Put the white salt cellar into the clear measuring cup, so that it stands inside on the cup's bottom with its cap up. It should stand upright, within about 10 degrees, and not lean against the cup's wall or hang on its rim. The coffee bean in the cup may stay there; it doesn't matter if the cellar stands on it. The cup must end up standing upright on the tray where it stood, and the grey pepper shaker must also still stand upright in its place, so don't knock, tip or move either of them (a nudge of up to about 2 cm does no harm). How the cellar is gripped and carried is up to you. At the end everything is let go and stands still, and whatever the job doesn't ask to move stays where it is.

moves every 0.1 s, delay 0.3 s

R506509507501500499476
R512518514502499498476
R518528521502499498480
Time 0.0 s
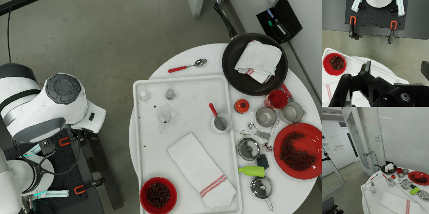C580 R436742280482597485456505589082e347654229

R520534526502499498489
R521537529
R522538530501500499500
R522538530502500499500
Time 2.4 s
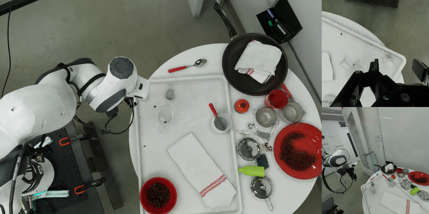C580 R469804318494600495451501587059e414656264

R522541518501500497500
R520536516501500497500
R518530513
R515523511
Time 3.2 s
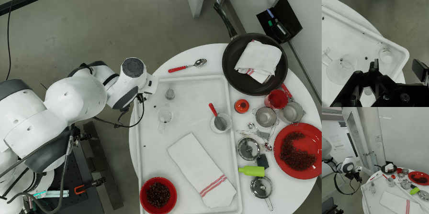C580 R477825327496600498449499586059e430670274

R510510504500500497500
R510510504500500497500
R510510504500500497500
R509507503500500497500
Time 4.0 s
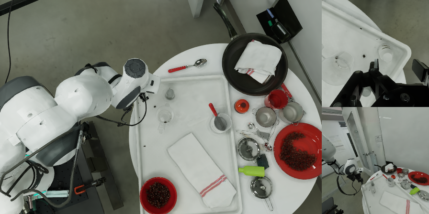C580 R478830329497600499449499586059e433675277

R506500501
R505500500
R503500500
hold
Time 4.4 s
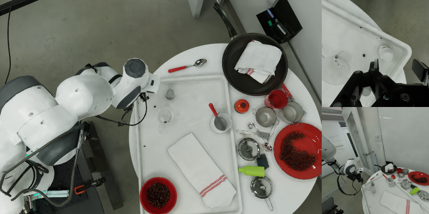C580 R479831329498600499449500586059e433675277

hold
hold
hold
R504510501
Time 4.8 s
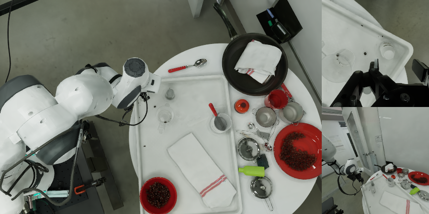C580 R480830329499600499449501586059e434676278

R507520502
R508532503
R507537503
R506537503
R505529503
R504523503
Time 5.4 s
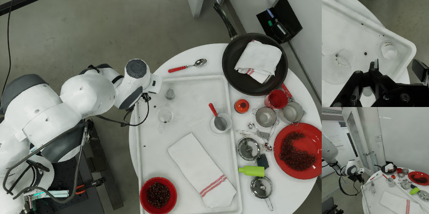C580 R482837329499600499449501586059e436680280

R503517503
R502514503
R502512502
R501511502
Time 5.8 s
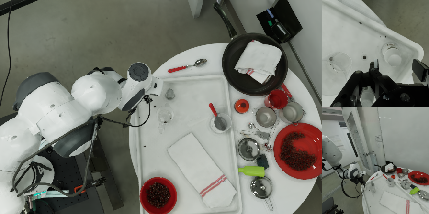C580 R482845330499600499449501586059e439686282

R501508501
R501508501
R501508501
R501508501
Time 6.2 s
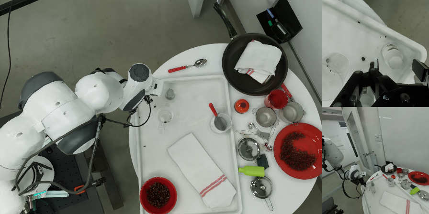C580 R483849330499600499449501586059e440689284

R501506501
R501503501
R501501500
hold
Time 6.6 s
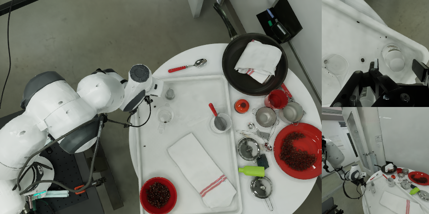C580 R483851330499600499449501586059e441691284

hold
hold
R498500501500500500460
R497500501500500500460
R497500501500500500460
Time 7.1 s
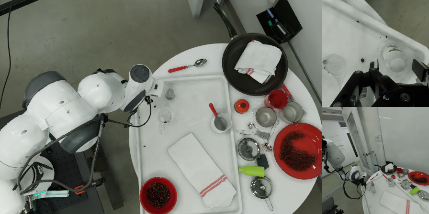C580 R483851330499600499449501586059e441692285

R498500500500500500460
R499490499500500500462
R499481499500500500469
R499465498500500500469
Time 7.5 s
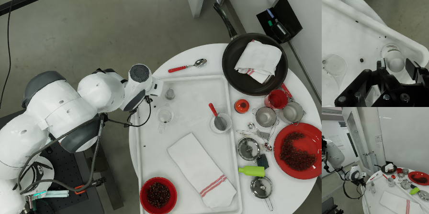C580 R483851331499600499449501586030e441691285

R499450497500500500469
R504438487
R508432477
R514440467499500503490
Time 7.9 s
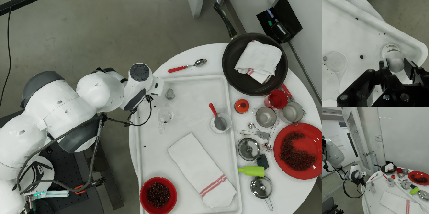C580 R485847332501600500449501586030e440688283

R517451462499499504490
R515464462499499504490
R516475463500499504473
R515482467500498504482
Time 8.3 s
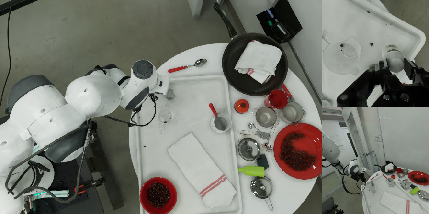C580 R492831326503600499450502587027e437679277

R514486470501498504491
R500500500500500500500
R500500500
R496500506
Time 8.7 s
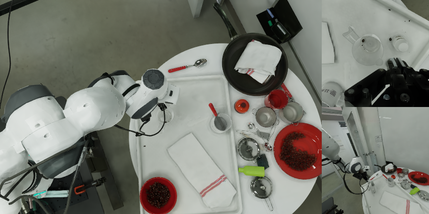C580 R501826315503600498450503587000e437675271

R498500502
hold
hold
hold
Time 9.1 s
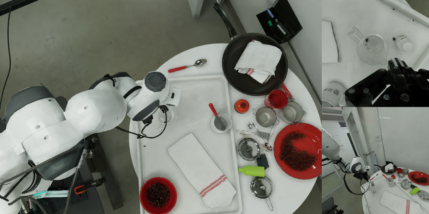C580 R501826315503600498450504587000e437675270

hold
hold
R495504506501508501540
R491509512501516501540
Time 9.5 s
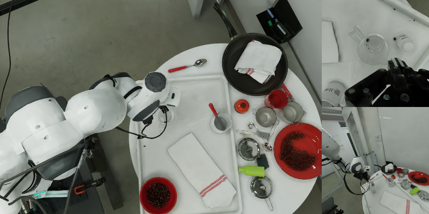C580 R501826315504600497450504587000e437675270

R487518519501522502540
R484525524501524502540
R486534524501526502540
R489539520501526501531
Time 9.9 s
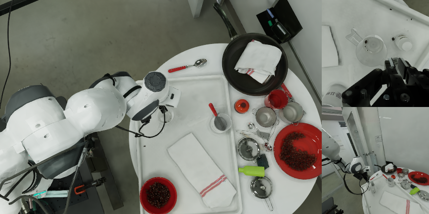C580 R499828317502600498461503592020e437676273

R495531513500519501523
R499530508500517501514
R502526505501517501506
R503524503501516501500
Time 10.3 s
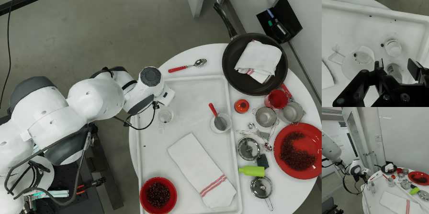C580 R494838324500600498485502599057e438682279

R502520503501513501500
R502517503500513501500
R501515503500513501500
R501513503500512501500
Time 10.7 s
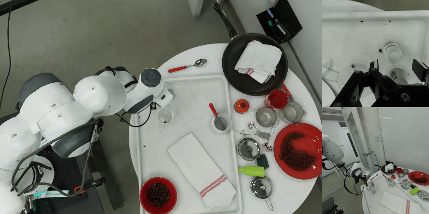C580 R494844324499600499498501600060e440687282

R500512503501512501500
R500511503501510501500
R500511502500507500500
R500511502500505500500
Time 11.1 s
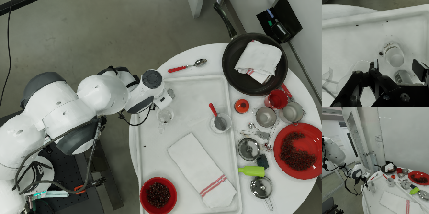C580 R494848324499600499510501599060e441690284

R500509502
R500506503
R500503502
R500502502
